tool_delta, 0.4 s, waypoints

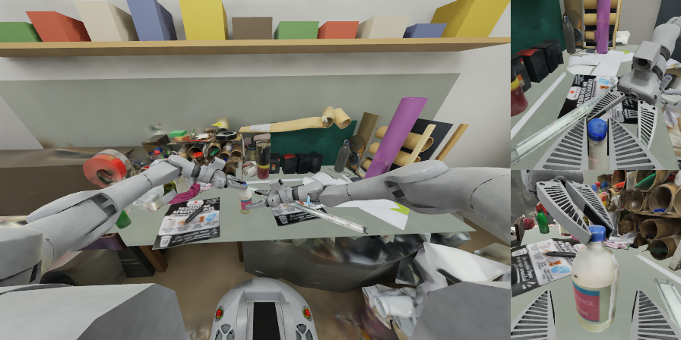R -27 546 598, -85 41 33, 36 0 93, 118. L -67 461 615, 83 50 24, 27 0 -96, 29. Base. Camera 651, -1 51 86, 100 2 0

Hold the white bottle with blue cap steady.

R500501555499500500502 L500500500500500500471 B500500500
